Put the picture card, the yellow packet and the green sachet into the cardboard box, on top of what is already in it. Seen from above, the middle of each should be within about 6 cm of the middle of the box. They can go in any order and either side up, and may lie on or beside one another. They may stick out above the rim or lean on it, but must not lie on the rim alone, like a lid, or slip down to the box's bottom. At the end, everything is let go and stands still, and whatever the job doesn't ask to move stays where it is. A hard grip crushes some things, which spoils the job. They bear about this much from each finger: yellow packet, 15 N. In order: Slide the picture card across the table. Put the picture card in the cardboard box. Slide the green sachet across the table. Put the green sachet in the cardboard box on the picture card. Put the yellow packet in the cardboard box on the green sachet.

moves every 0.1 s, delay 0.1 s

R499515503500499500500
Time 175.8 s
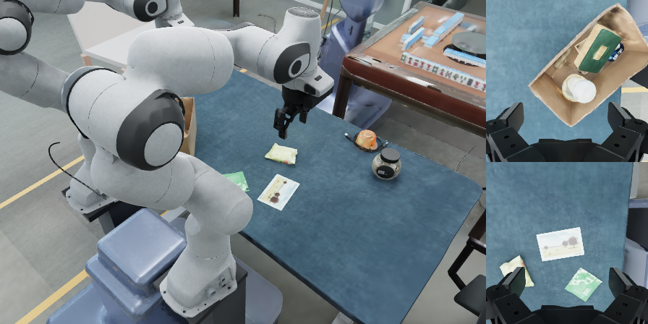C544 R538670459502600502432503427085e457588371 L445673542500600500432500427085e365588455

R498529506500498500500
R498540509500497500500
R500523506
R500519506500498501494
R499525506500498501494
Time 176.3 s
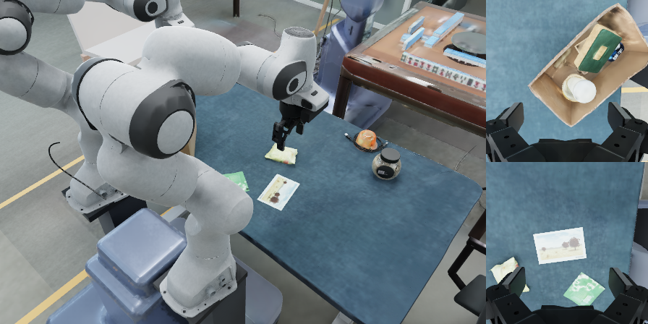C544 R537683462502600502435503424083e461586375 L445673542500600500432500427085e365588455

R498538509499497501500
R499525506
R499519506
R499524506500498500500
R498539508500497500500
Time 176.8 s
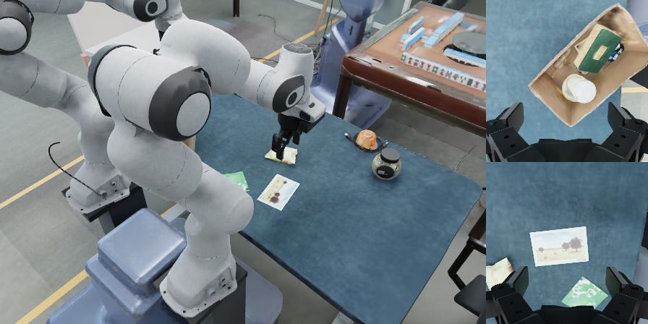C544 R536697465501600501438501421079e467583382 L445673542500600500432500427085e365588455

R499526507
R500520506500499500495
R498523506500498500495
R498538508500497501500
R499526506
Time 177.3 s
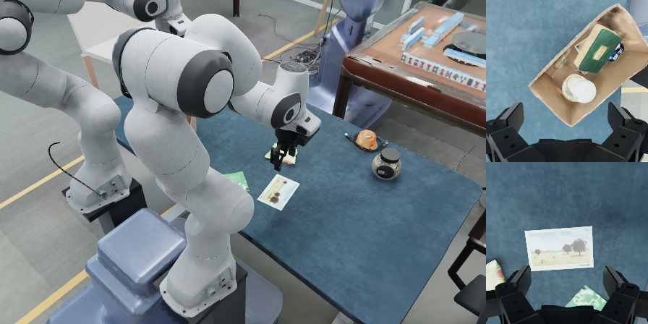C544 R535714468501600500441501419074e476581393 L445673542500600500432500427085e365588455

R500521506500498500500
R499523508
R498535508499497500500
R500526506
R501515505500499500494
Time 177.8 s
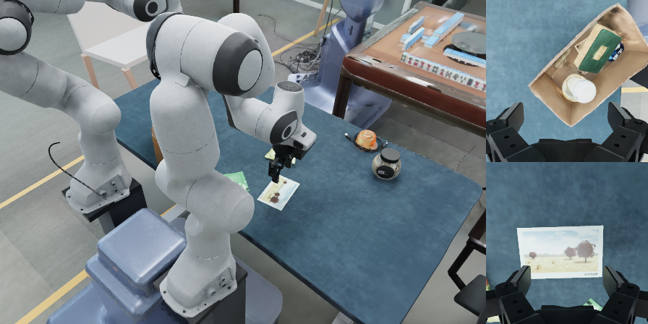C544 R535727471500600500445500417074e486581406 L445673542500600500432500427085e365588455

R500512504500499500494
R499518504
R500516504500499500500
R500510504
R499508503500499500500
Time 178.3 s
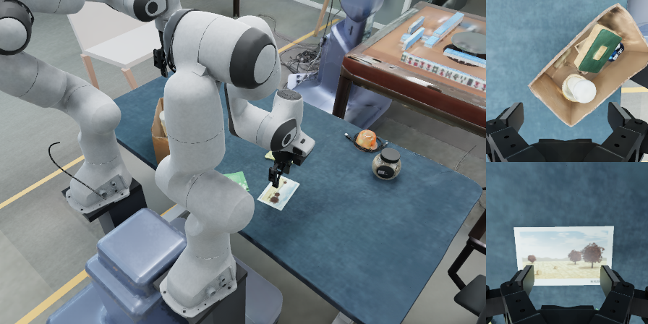C544 R535733472500600500446500416068e492583413 L445673542500600500432500427085e365588455

R499508503
R500508502
R501507502
R500508502500499500500
R500505502
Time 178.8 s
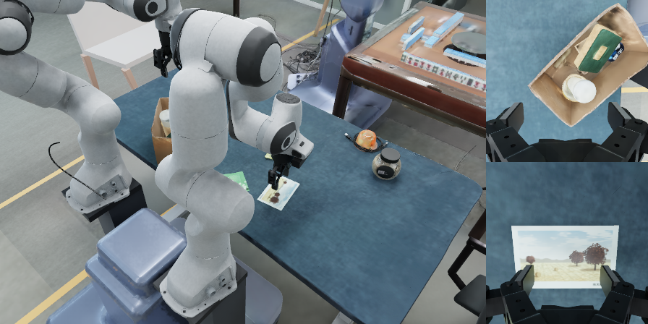C544 R534737473500600500446500416068e494584417 L445673542500600500432500427085e365588455

R500502501
hold
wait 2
R500515501500504500500
R500530501500509500500
R500528502500506500500
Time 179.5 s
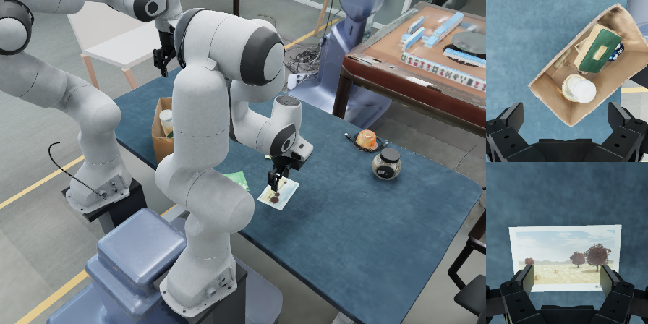C544 R534743473500600500441499419068e497585420 L445673542500600500432500427085e365588455

R501515502
R502502502
R501504499
R500507499
R501505501
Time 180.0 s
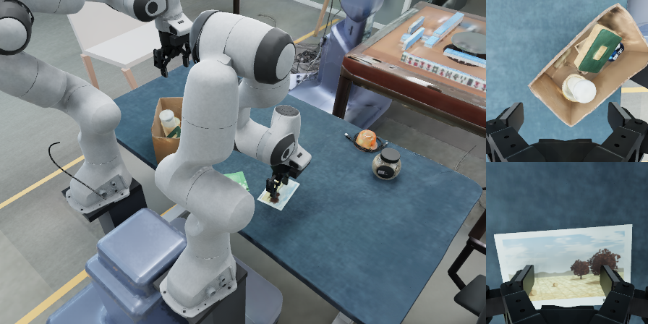C544 R534748473499600500441499420068e502589427 L445673542500600500432500427085e365588455

R501503501
R501503501
R501503500
R500504499
R500504498500499500500
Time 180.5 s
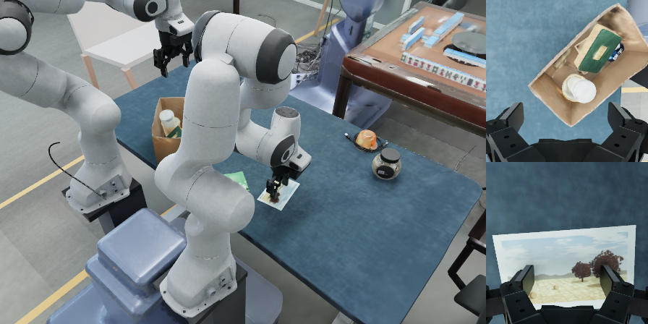C544 R534749473500600500441500420068e503590427 L445673542500600500432500427085e365588455

R498504495501496501500
R497504491501494502500
R495504485502492503500
R493504481501489504500
R491504476502485506500
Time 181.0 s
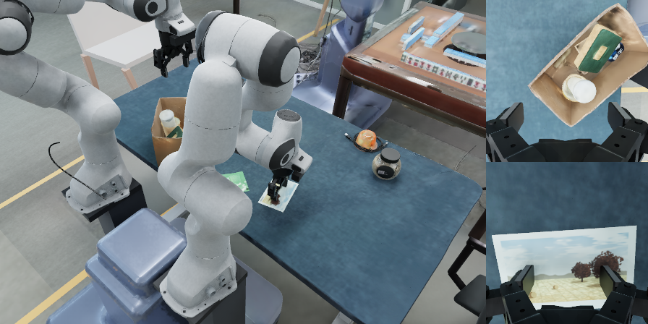C544 R533749470497600503452501412068e505589424 L445673542500600500432500427085e365588455

R490504473502483507500
R490504472502483508500
R488504474501484507500
R488503476500484507500
R488502476500484507500
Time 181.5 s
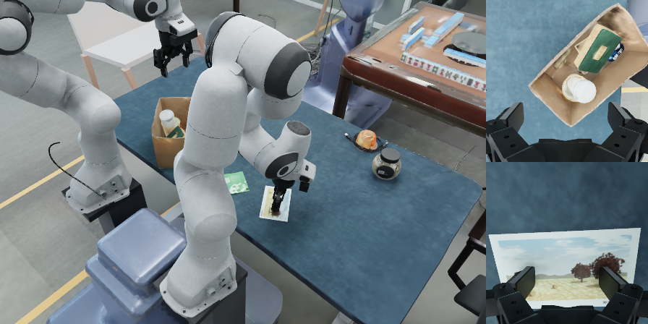C544 R529749458485599503482500402068e509588416 L445673542500600500432500427085e365588455

R491501476500484507500
R492500477501484507500
R492500478500484507500
R491500478499484506500
R492500478499484506500
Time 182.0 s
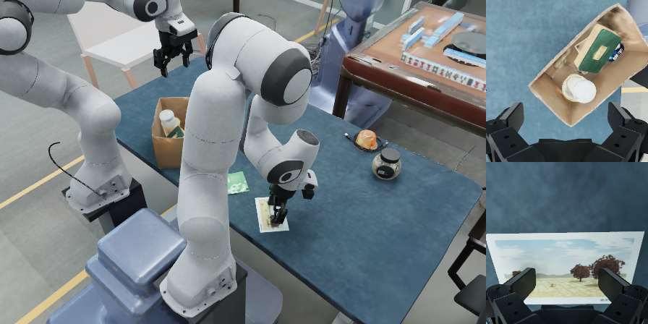C544 R525749447473596496513500401068e509587411 L445673542500600500432500427085e365588455

R492501477499484506500
R493501476498484506500
R493500477498484506500
R492500477497484506500
R493500477497484505500
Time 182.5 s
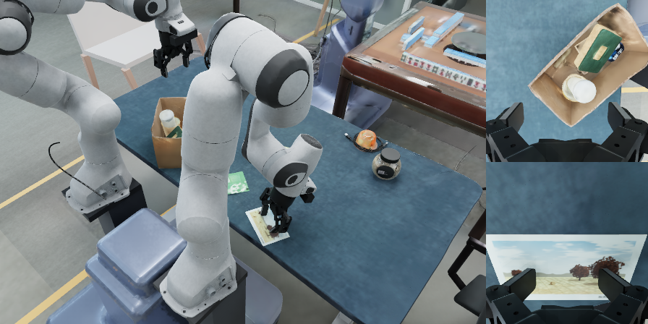C544 R521749436466593484543500410068e509586409 L445673542500600500432500427085e365588455

R493500478497484505500
R492500478497484505500
R492500478496484505500
R493501478496483504500
R494501483497487503500
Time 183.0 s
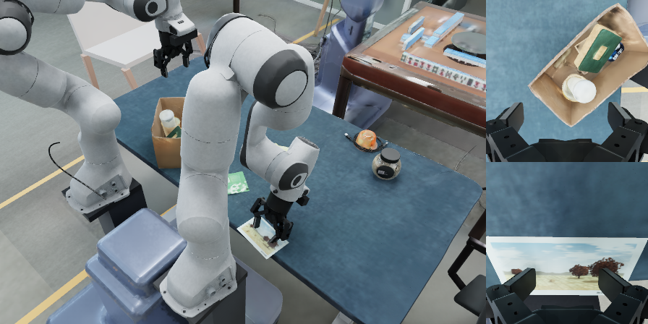C544 R517749424465588467569500428068e508586409 L445673542500600500432500427085e365588455

R495501487498491502500
R497494494499496502500
R498488498
R503481497508502503500
R505479492515504506500
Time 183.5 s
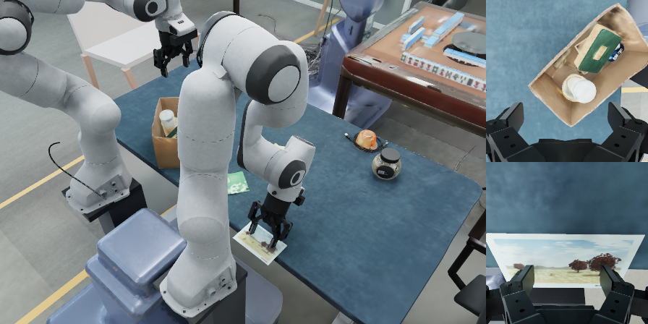C544 R517745422465587466574503433068e502584408 L445673542500600500432500427085e365588455

R506484486519506508493
R505491489518505508493
R506496491518505508492
R508496489518505508500
R508496489518505508494
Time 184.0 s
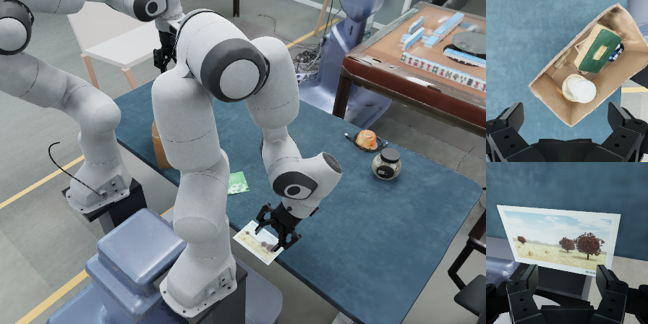C544 R520739415451587499565535432058e494582404 L445673542500600500432500427085e365588455

R508497489518504508500
R508500488518504507493
R509501487518505507500
R508503487518505508494
R508503488518505508500
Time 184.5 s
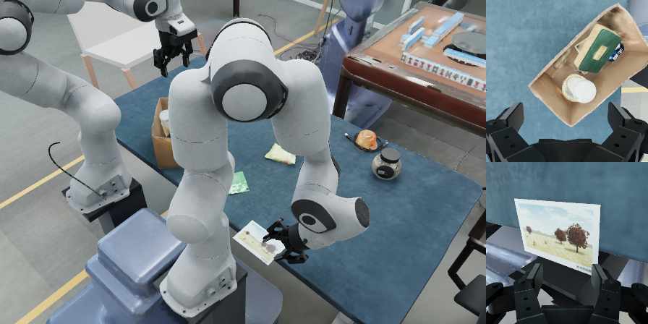C544 R523739408441575530553564444051e506585394 L445673542500600500432500427085e365588455

R509505488516505507493
R508505489514504506500
R505504492511502505500
R503502496506501502500
R503502496504501501500
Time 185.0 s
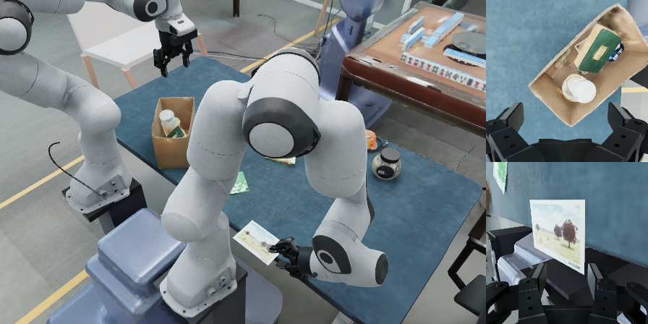C544 R526741403437560549543580457044e520592383 L445673542500600500432500427085e365588455

R502502496505501502500
R503503494507502503500
R504505493507502503500
R503504494507502503500
R502502497505501503500
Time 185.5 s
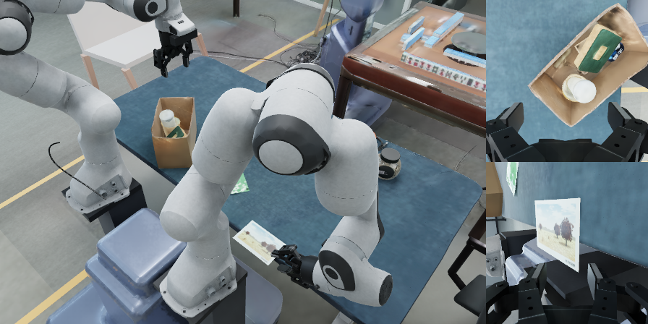C544 R527742401436552557538586465044e525596378 L445673542500600500432500427085e365588455

R502502498
hold
hold
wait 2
R493505506
R486510512
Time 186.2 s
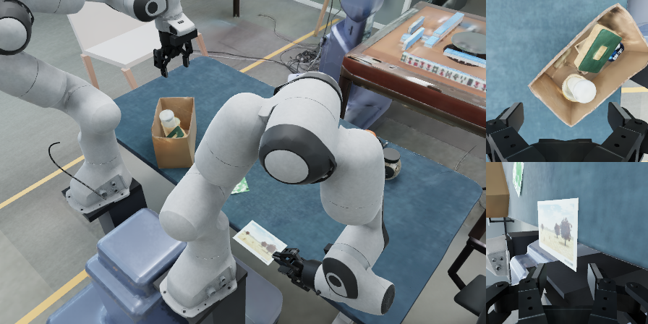C544 R527742401435549558537587467044e528599376 L445673542500600500432500427085e365588455

R483513515
R486512514
R491509511500501499495
R491508510500501499495
R495504505500500499481
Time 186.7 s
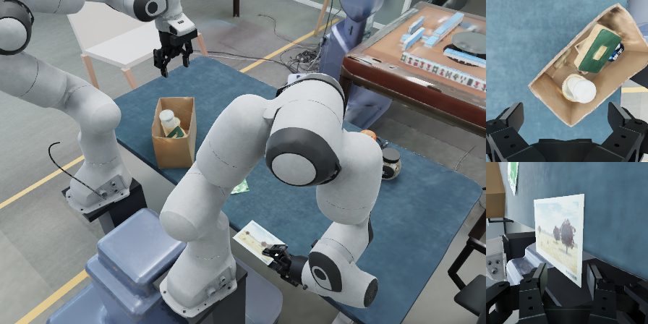C544 R520747407436550558537587466039e528599377 L445673542500600500432500427085e365588455

R500499500500500500485
R503485499500500500476
R501474500500500500486
R494463504500500500477
R489460509500500500485
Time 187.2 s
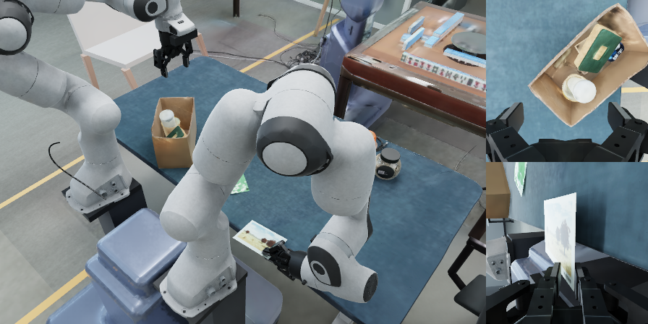C544 R519738408436550558537587467011e521594382 L445673542500600500432500427085e365588455

R492457515500497501489
R500454518500495501500
R493458530501493502500
R481466538501494502500
R472472542500494502500
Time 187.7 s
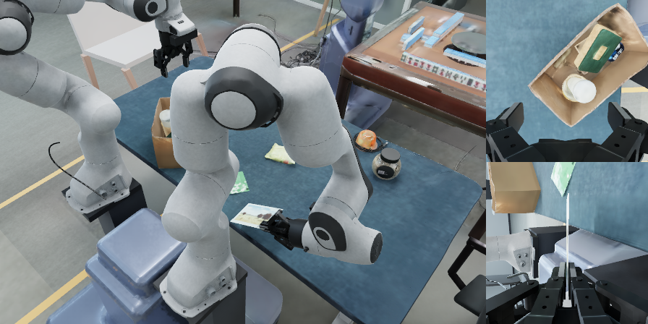C544 R514717420429547552538588471003e499583394 L445673542500600500432500427085e365588455

R475471541500494501497
R478469541501494501497
R477471541501494502497
R480479536501495502497
R484484531501496501497
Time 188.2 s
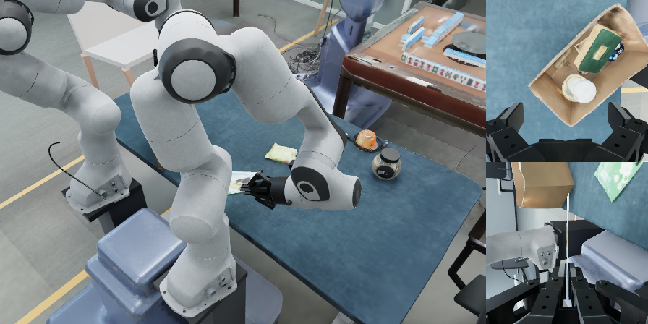C544 R501702441422545543538589477003e478581404 L445673542500600500432500427085e365588455

R486486528501496501497
R490491517
R491493519500498501497
R489492524501498501497
R483490532500495501497
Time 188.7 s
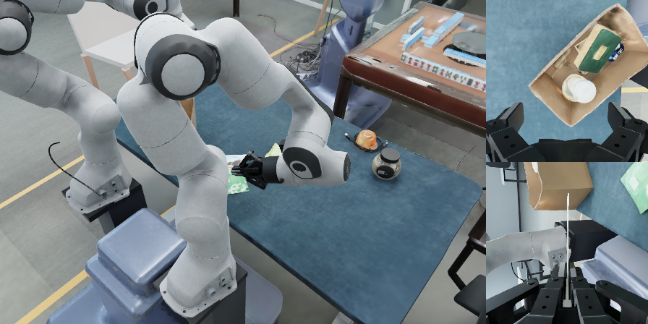C544 R495697452418542539538591481003e471581405 L445673542500600500432500427085e365588455

R484491534500495501497
R485492532501496502497
R486494532501497502497
R486497533500496501497
R485498534500496501497
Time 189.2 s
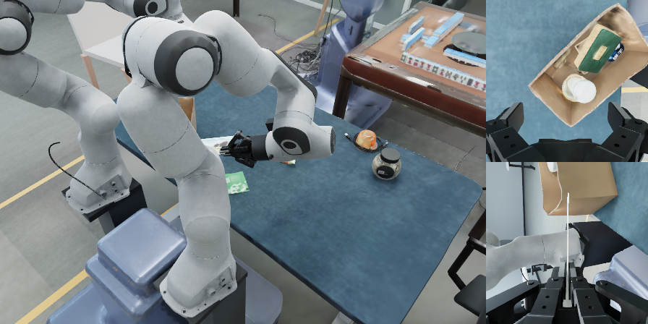C544 R486693469415541532538591484003e470581406 L445673542500600500432500427085e365588455

R485499534501496501497
R492500521
R493501521500498501497
R490501526501497502497
R484502536501495502497
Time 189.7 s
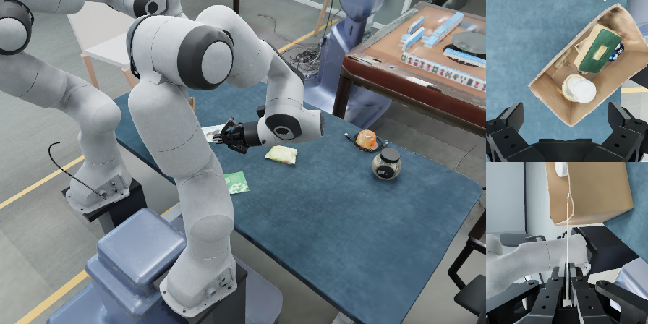C544 R480693482412539527537592488003e476581408 L445673542500600500432500427085e365588455

R490502524
R492501521500498501497
R490501526500498501497
R485501537501496501497
R491502525
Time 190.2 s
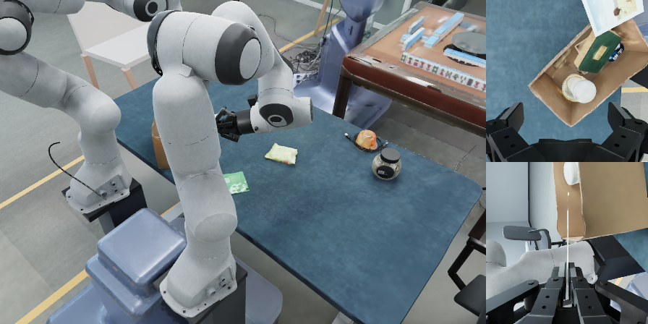C544 R473694497410537521536593491003e487582413 L445673542500600500432500427085e365588455

R492501521500498501497
R489502525500497502497
R484501536500495502497
R491502525500497501497
R494501521501498500497
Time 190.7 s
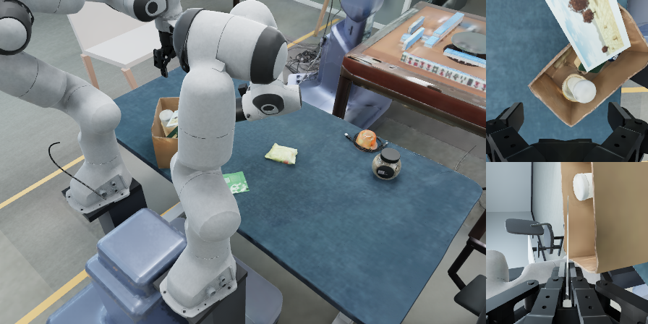C544 R467694510408535516534594493003e498586421 L445673542500600500432500427085e365588455

R489501524501497501497
R484502533500495501497
R491503524500497501497
R496502518500498501497
R495500514
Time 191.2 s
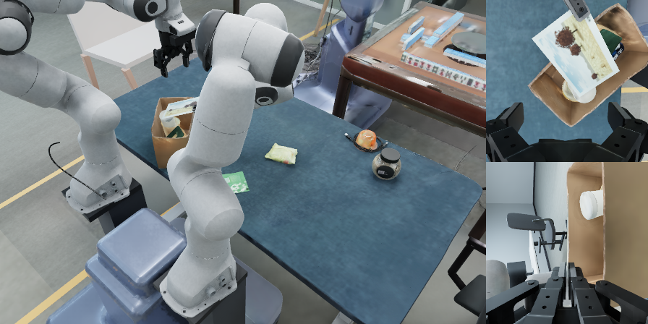C544 R463695520407534511534594496003e507591428 L445673542500600500432500427085e365588455

R492501518500498500497
R495502515500498500497
R497501510
R498501509
R498501507501499500497
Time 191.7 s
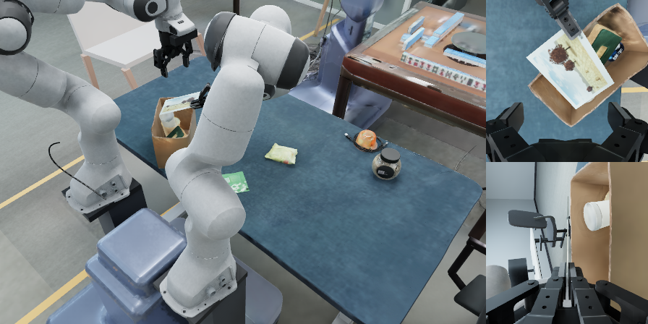C544 R460695527406533509533594497003e510595432 L445673542500600500432500427085e365588455

R497501508
R498501508
R498502508500499501497
R499501505
R500501503
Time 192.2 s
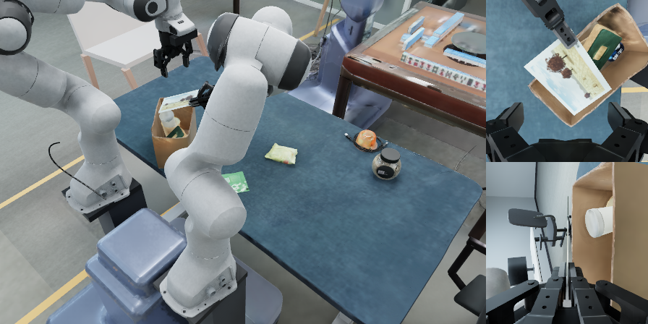C544 R458695530406533507532595498003e512597434 L445673542500600500432500427085e365588455

hold
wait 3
R500515500
R499529500
R499527501
R500513502
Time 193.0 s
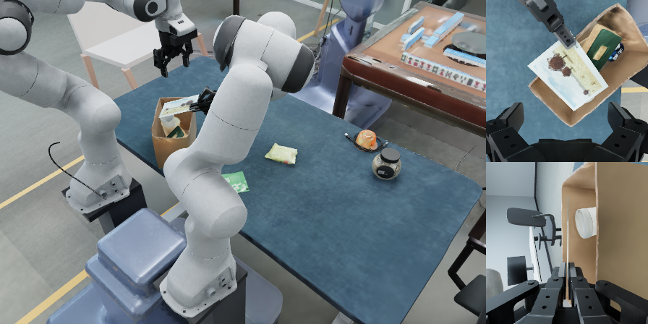C544 R458704530405532507532595498003e513599437 L445673542500600500432500427085e365588455

R501498503500500494514
R498496501499500489510
R497497500499500484520
R498497499498500482510
R504503499498500481515
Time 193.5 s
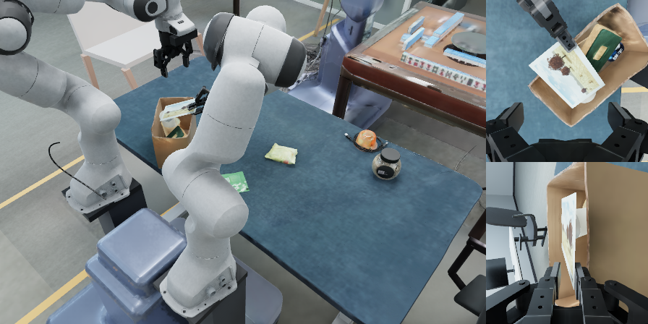C544 R458703530414551506551586497024e506595434 L445673542500600500432500427085e365588455

R506507499499500481506
R509500499499501482511
R510488499499501482506
R511472499498500481520
R511466499498500481514
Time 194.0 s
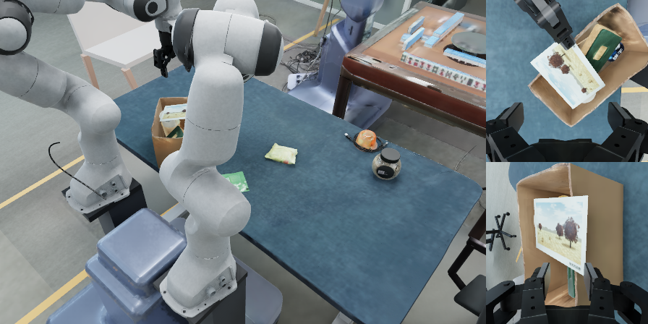C544 R463698530437577505577563495037e494588428 L445673542500600500432500427085e365588455

R506479499499500489513
R502495500
R501507500
R501504502
R500498501
